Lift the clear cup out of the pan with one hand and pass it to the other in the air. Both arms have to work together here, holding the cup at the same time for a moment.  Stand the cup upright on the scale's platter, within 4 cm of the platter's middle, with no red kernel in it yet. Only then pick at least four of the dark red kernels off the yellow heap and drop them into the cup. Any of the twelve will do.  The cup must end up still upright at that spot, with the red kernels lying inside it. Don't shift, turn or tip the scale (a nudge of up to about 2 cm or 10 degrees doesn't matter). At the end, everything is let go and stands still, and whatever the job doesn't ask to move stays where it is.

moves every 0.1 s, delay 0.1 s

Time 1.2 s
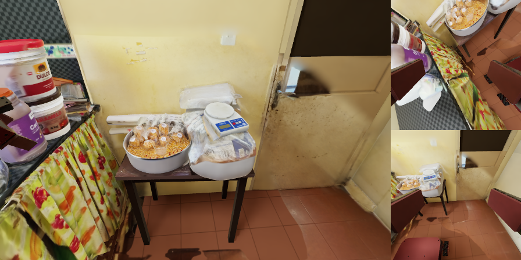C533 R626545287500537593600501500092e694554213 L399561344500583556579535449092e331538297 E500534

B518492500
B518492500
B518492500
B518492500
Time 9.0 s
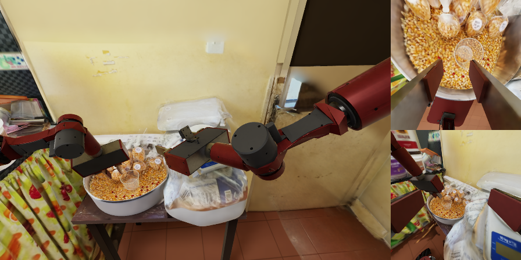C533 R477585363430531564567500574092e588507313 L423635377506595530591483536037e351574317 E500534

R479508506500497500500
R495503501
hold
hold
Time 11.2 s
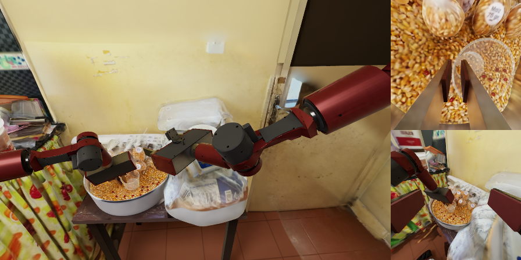C533 R472587364428531562565500576092e583511316 L424653384506595530591483537011e355583318 E500534

L500500500500500500495
L500500500500500500495
hold
hold
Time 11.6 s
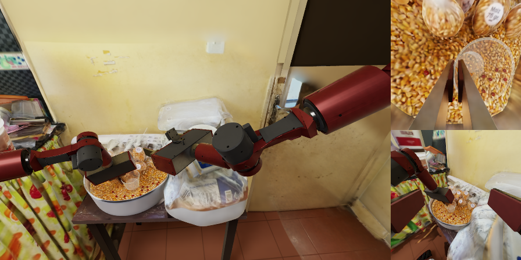C533 R472587364428531562565500576092e583511316 L424653384506595530591483537004e355583318 E500534

L500488500
L500475500500500500505
L500459500500502500500
L500447500501505500500
L501441501501512500500
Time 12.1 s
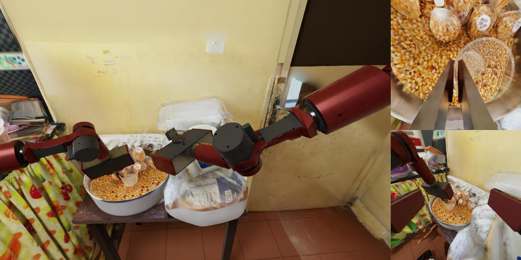C533 R472587364428531562565500576092e583511316 L424639383506595529593484534005e354576319 E500534

L501441501500519500500
L506441500500520499500
L512442499500520499500
L522446497500521500500
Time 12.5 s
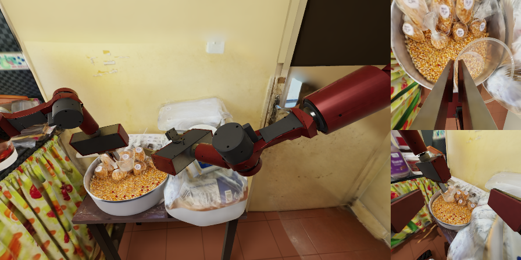C533 R471587364428531562565500576092e583511316 L426615383515596526599483504005e355563320 E500534

L531450495501521500500
L540458493501520499500
L545465493500520499500
L539476493500517500500
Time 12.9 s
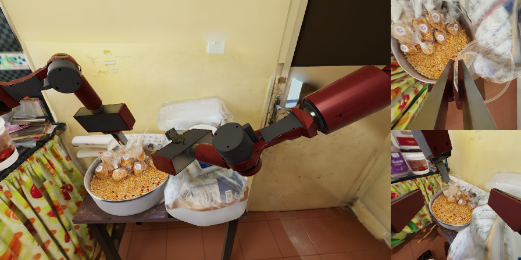C533 R472587364428531562565500576092e583511316 L440598381522595521596483477005e362554323 E500534

L532485494500512500500
L517493497500506500500
L505498499
hold
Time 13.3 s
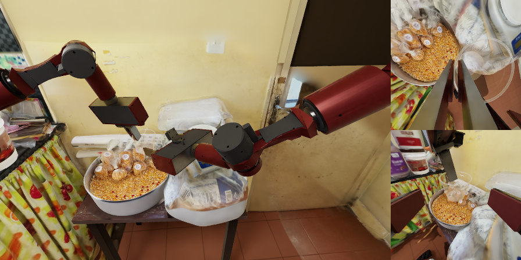C533 R472587364428531562565500576092e583511316 L451593379525595517591483463005e371549326 E500534

hold
hold
R488507509
R477514518
R472517521500499500500
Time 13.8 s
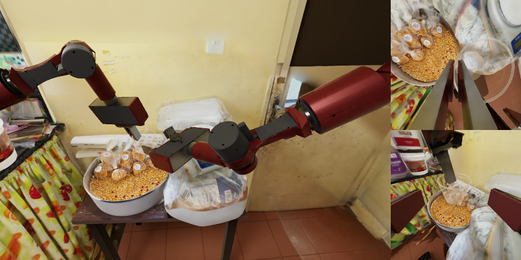C533 R469588367428531562565500576092e581513316 L451593379525595517591483463005e371549326 E500534

R470516523
R475513520
R480510515
R489505508500500500495
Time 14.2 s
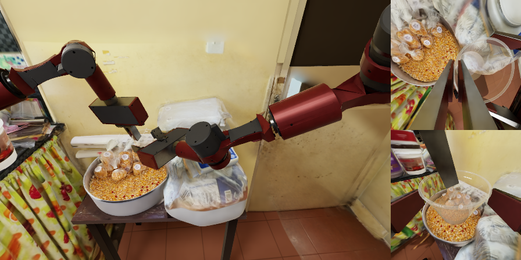C533 R458594376427530562565499576092e572521319 L451593379525595517591483463005e371549326 E500534

R496502501500500500495
R500500500500500500490
R500500500500500500490
R500500500500500500490
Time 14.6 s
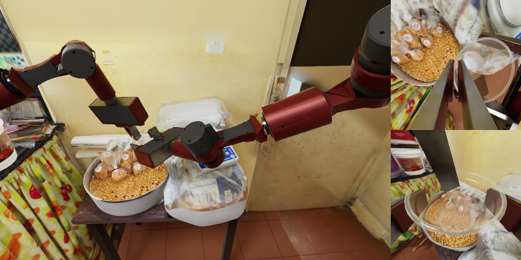C533 R456594378427530562565499576081e570523319 L451593379525595517591483463005e371549326 E500534

R500500500500500500490
R500500500500500500490
R500500500500500500490
R500500500500500500490
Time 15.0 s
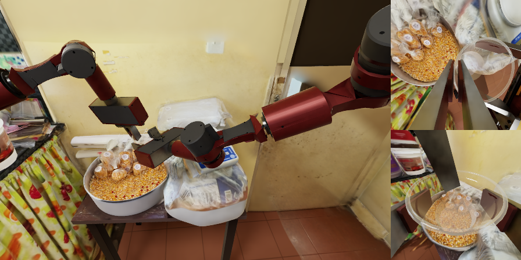C533 R456594377427530562564499577070e570523319 L451593379525595517591483463005e371549326 E500534

R500500500500500500495
R500500500500500500495
R500500500500500500495
R500500500500500500505
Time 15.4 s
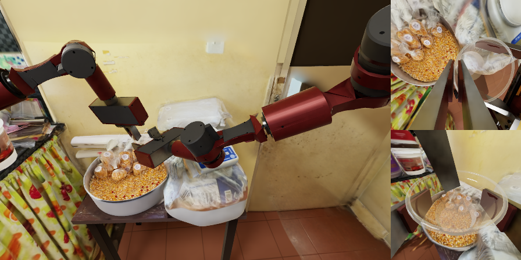C533 R456594377427530562564499577070e570523319 L451593379525595517591483463005e371549326 E500534

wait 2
L500500500500500500516
L500500500500500500516
L500500500500500500505
hold
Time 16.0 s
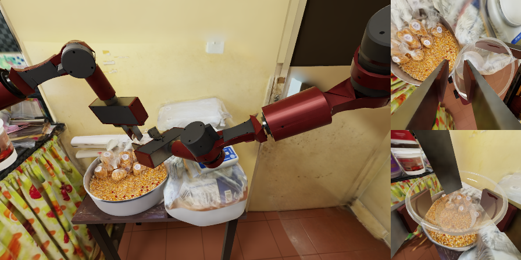C533 R456594377427530562564499577070e570523319 L451593379525595517591483463020e371549326 E500534

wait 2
L497479499
L493459498
L471471491498497502500
L450493484497495503500
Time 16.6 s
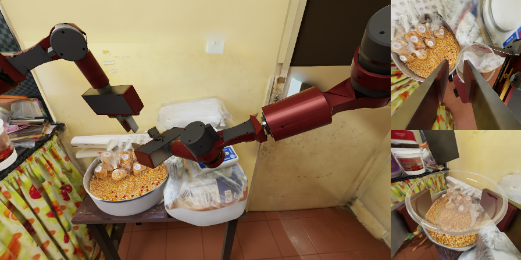C533 R456594377427530562564499576070e570523319 L447583378524595518592483464020e369545325 E500534

R515495508501502501500 L446518486496493504500
R530490515501504501500 L452535490495491505500
R542487522501506501500 L462549495494491506500
R547487525502507501500 L469555498494491505500
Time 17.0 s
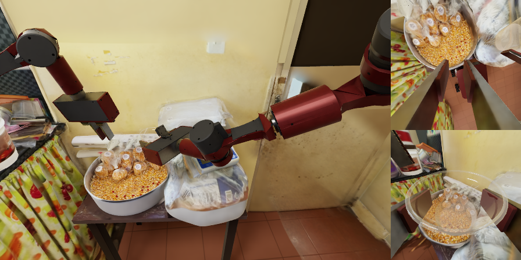C533 R464593381429530564567500574070e576522320 L427591373517598514596487475020e357548320 E500534

R550489527502508502500 L472558498494492505500
R551491527502508502500 L472558499494492506500
R552497526502507501500 L479560499494491506500
R552503526501507501500e540511507 L487562499494491505500
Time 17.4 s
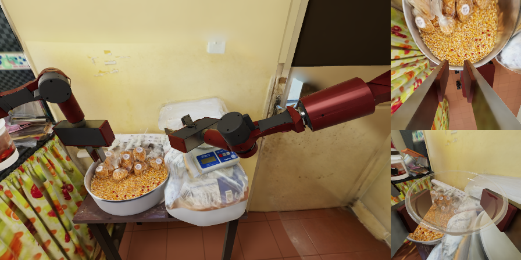C533 R485589392436526573575499566070e590520322 L415615373507600507599494489020e353560319 E500534

R547508525501507502500e536517508 L496562499495492504500
R544513523501507502500 L502561499495493504500
R531514515501505501500 L505550499497497503500
R519514509500504501500 L504538499
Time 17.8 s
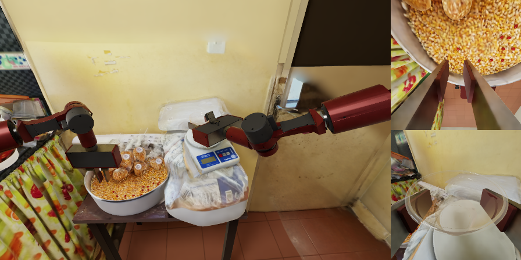C533 R504591402443523579581499559070e603524324 L413641373500600500600500500020e355571320 E500534

R509508504 L502519499
R503502501 L501505499
hold
hold
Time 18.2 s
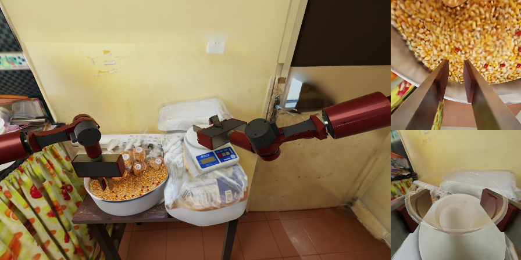C533 R507595403445523580583500556070e606528325 L414649372500600499600500500020e356575320 E500534

hold
R500501500
R500502500
R500502500
R500503500
R500503500
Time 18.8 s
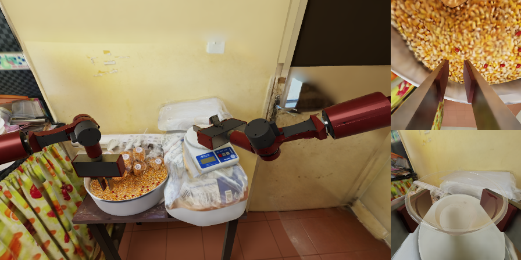C533 R507595403445523580582500557070e606528325 L414649372500600499600500500020e356575320 E500534

hold
R500502501
R500502501
R500502500
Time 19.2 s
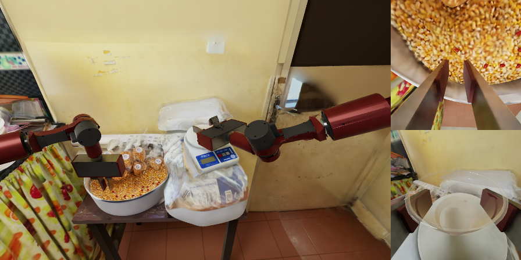C533 R507596403445523580582500557070e606529326 L414649372500600499600500500020e356575320 E500534

R500502500
R500503500
R499502500
R500502500
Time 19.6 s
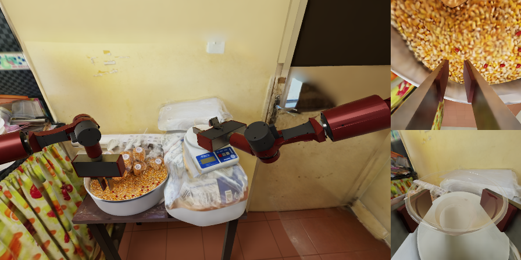C533 R507597403445523580582500557070e606529326 L414649372500600499600500500020e356575320 E500534

R500502500
R500503500
R500502500
R500502500
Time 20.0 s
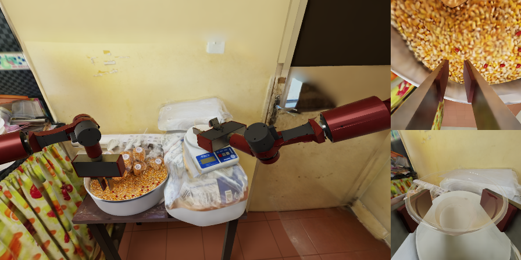C533 R507597403445523580582500557070e606530326 L414649372500600499600500500020e356575320 E500534

hold
R500500500
hold
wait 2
R500500500500500500522
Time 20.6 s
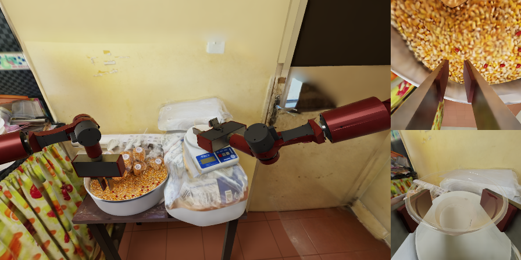C533 R507598403445522580582499557070e606530326 L414649372500600499600500500020e356575320 E500534

R500500500500500500522
R500500500500500500506
hold
hold
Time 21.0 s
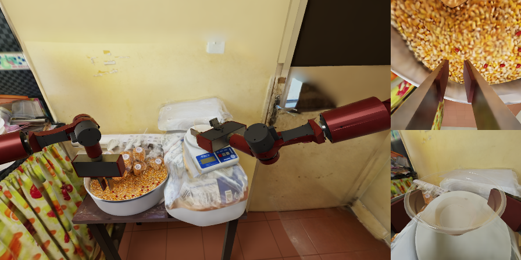C533 R507598403445522580582499557091e606530326 L414649372500600499600500500020e357575320 E500534

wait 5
R508497488 L500504504
R516493476 L500508507
R527488468 L500510507
R535483464 L500511507
R540479466 L500512505
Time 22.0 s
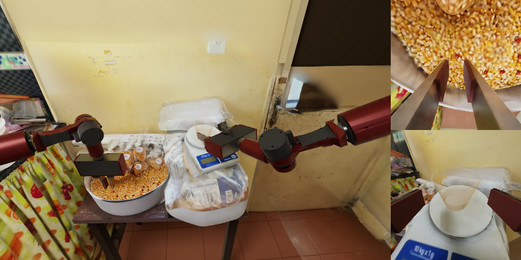C533 R517594390445523580582500557091e616524322 L414651376500600500600500500020e358576321 E500534

R542477468 L500512504
R543475472 L500511502
R544475475 L500510501
R537478479 L500507501
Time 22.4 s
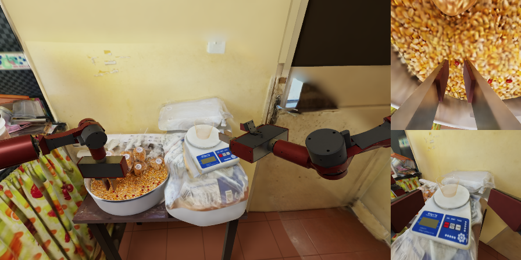C533 R535584378445523580582500557091e631514312 L414656377500600500600500500020e359578321 E500534

R530482483 L500506500
R516491491e520496486 L501503500
R504497498e509503497
hold
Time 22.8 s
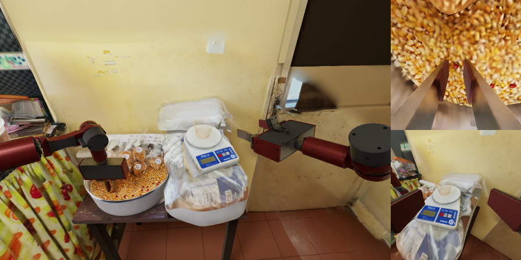C533 R543579373445522581583500556091e641510304 L414657377500600500600500500020e360579321 E500534

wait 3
L499500499
L498500498501500499500
L499501498
L498501498
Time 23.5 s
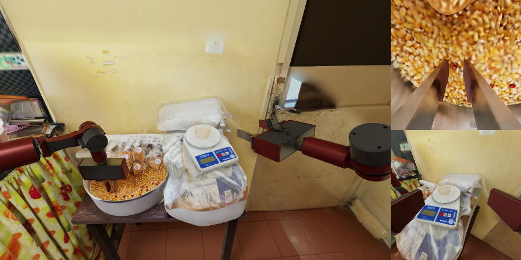C533 R543579373445523581583500556091e641510304 L414657377500600500600500500020e359579321 E500534

L498500498
L499500499
L499501499
L499502499
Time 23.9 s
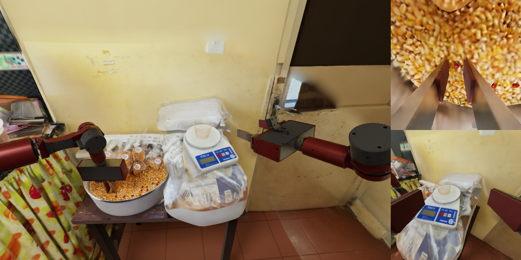C533 R543579373445523581583500556091e641510304 L414658376500600500600500500020e358580320 E500534

L500503500
L500503500
L500502500
L500502500
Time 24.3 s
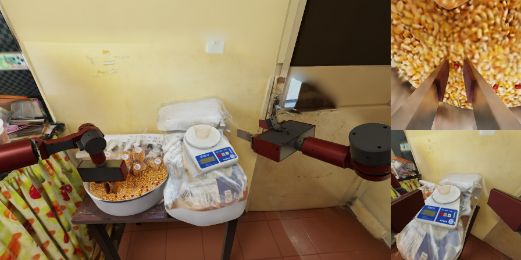C533 R543579373445523581583500556091e641510304 L414659376501600500600499500020e358580320 E500534

L500503500
L500503500
L499502500
L499502500
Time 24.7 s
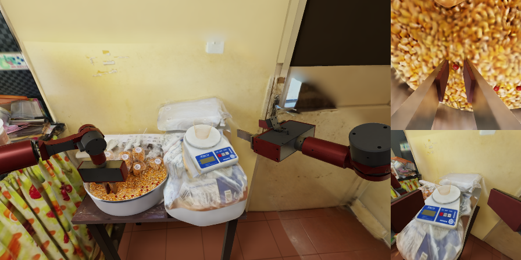C533 R543579373445523581583500556091e641510304 L414659376501600500600499500020e358581320 E500534

L500503500
L500502500
L500502500
L500500500
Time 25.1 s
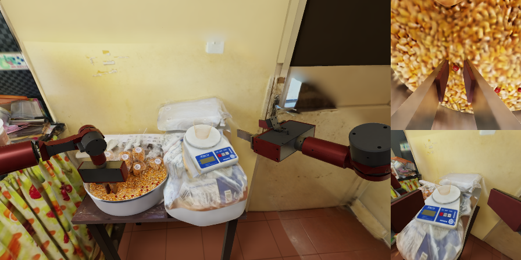C533 R543579373445523581583500556091e641510304 L414660376501600501600499500020e358581320 E500534

L500500500
L500500500
L500499499
L500498499
hold
L500500500500500500495
L500500500500500500495
L500500500500500500491
L500500500500500500492
L500500500500500500495
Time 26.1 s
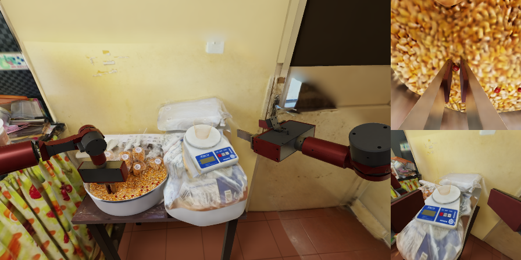C533 R543579373445523581583500556091e641510304 L414660376501600501600499500010e358581320 E500534

L500500500500500500495
L500500500500500500495
L500500500500500500495
L501486501500500500495
L502471502500500500505
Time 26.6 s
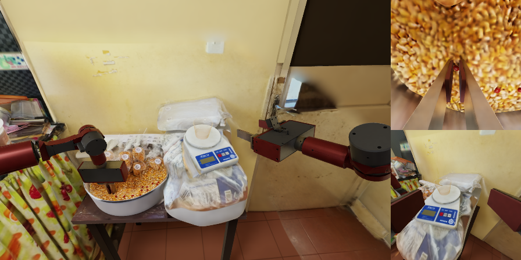C533 R543579373445523581583500556091e641510304 L413660376500600500600500500008e358580320 E500534

L504454503502501500500
L506442503503503499500
L508437504506507498500
L509437505509509497500
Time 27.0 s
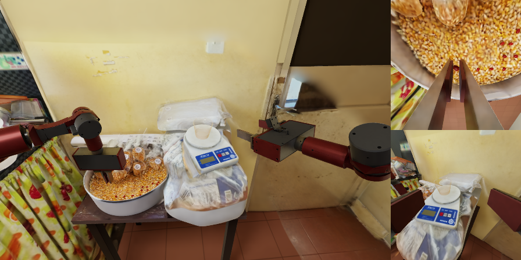C533 R543579373445523581583500556091e641510304 L416640376501600503600499496008e358571321 E500534

L516439507509509497500
L523441508509509497500
L534447509509510497500
L541453510509510498500
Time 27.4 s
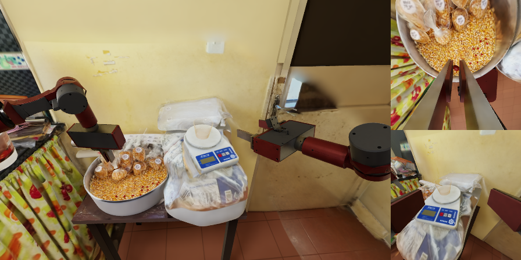C533 R543579373445523581583500556091e641510304 L424615380507598516598496482008e358560322 E500534

L549461511509509498500
L554467512509509497500
L558474512509510497500
L560478513509510497500
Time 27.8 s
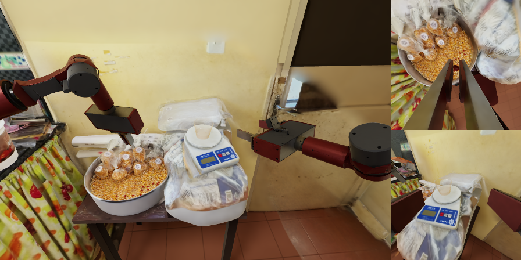C533 R543579373445523581583500556091e641510304 L445600384514595527595495468008e370551326 E500534

L561480512509510497500
L560480512509510498500
L560480512509510498500
L561480512509510497500
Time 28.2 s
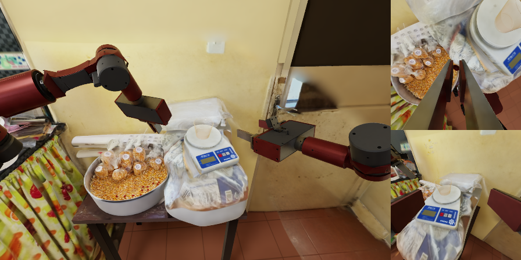C533 R543579373445523581583500556091e641510304 L470591390523590536588497454008e386547330 E500534

L561480512509509497500
L561481512508508498500
L556497516504504499500
L551512520
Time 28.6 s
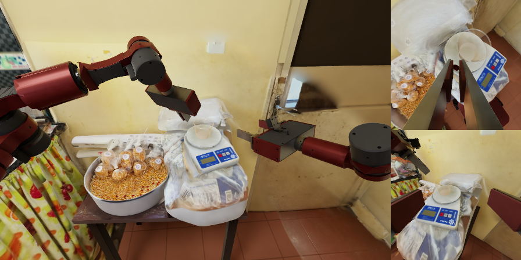C533 R543579373445523581583500556091e641510304 L496583396531584544582499443008e405544330 E500534

L535523518
L520528514
L508517507
L502505502
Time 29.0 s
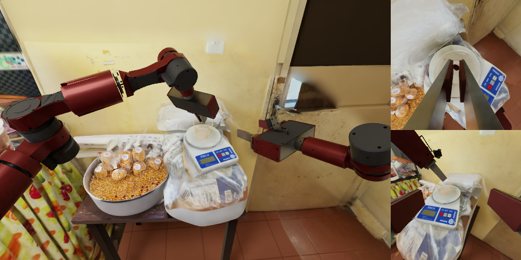C533 R543579373445523581583500556091e641510304 L508591403531584544582500443008e421547329 E500534

hold
hold
hold
L500499499500501500514
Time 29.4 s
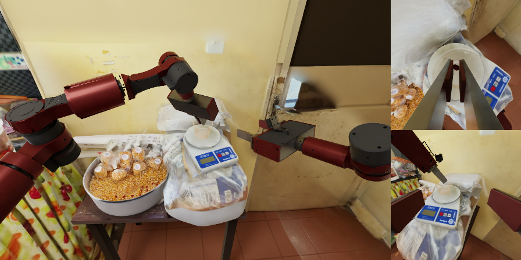C533 R543579373445523581583500556091e641510304 L508592403531584544582500443008e421548329 E500534

L500499500500501500513
L495488494
L491477486
L474475481
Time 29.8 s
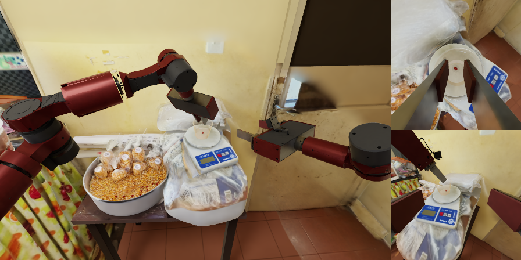C533 R543580373445523581583500556091e641510304 L507589402531584544582500442021e418547329 E500534

L461479477
L447497479497495501500
L441513481493491502500
L439519482491490503500
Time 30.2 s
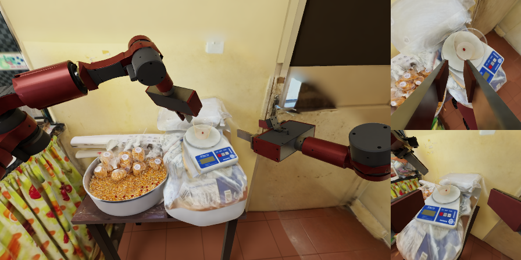C533 R543580373445523581583500556091e641510304 L487584391527586542585498448021e398543330 E500534

L439520481490490503500
L439521481489490503500
L439521481489489504500
L439521481490489504500
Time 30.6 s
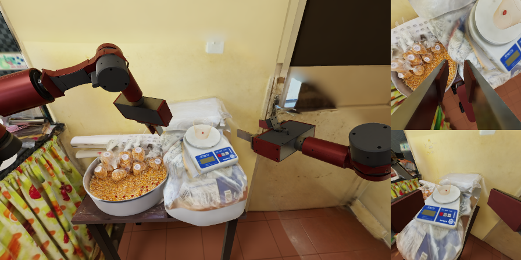C533 R543580373445523581583500556091e641510304 L464593384518593533592496461021e383546329 E500534

L440521481490489503500
L443527481489489503500
L445533482489489503500
L452542484490489503500
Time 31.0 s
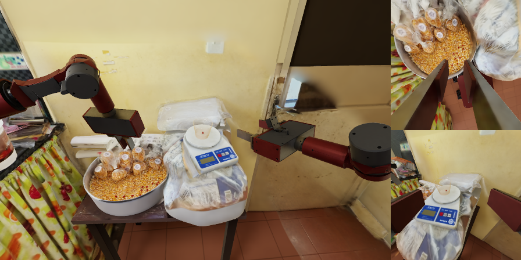C533 R543580373445523581583500556091e641510304 L440603376509597520597496477021e367552325 E500534

L458549486490489503500
L469556489489489503500
L477561491489489504500
L487562494493493503500
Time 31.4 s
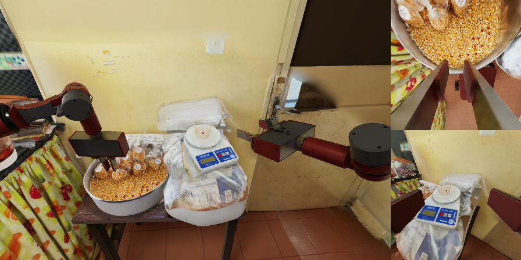C533 R543579373445523581583500556091e641510304 L424624370502600506600498494021e359563322 E500534

L493560497496497501500
L496550497
L497541498
L498529499
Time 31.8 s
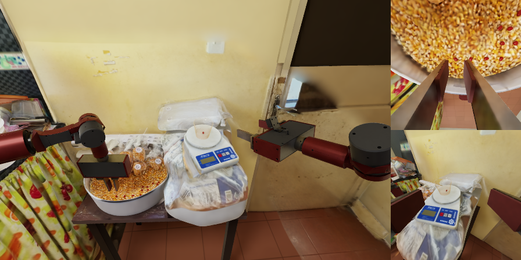C533 R543579373445523581583500556091e641510304 L421648369500600500600500499021e359574322 E500534

L499520498
L499510499
L500503500
hold
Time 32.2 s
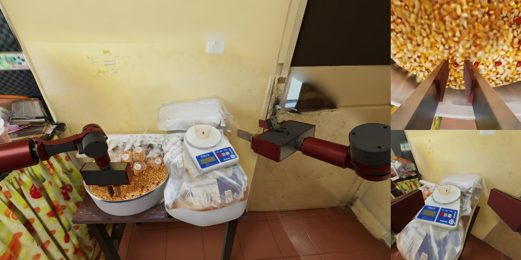C533 R543579373445523581583500556091e641510304 L421655368500600500600500499021e359579321 E500534

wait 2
L499501500
L499502499
L500502499
L499502499
hold
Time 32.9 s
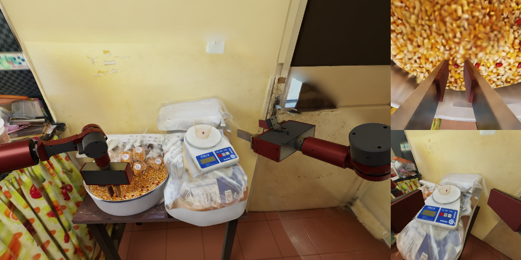C533 R543579373445523581583500556091e641510304 L421655369500600500600500499021e359579321 E500534

L500501500
L500502500
L500503500
L500503500
